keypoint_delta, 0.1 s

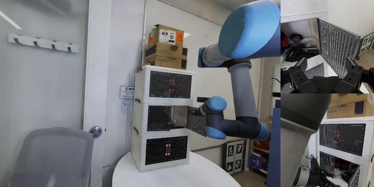R 422 151 788, 19 39 90, 98 1 -21, 80. Camera 628, 0 3 100, 100 -6 0

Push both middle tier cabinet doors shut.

R503495500496500500505496500
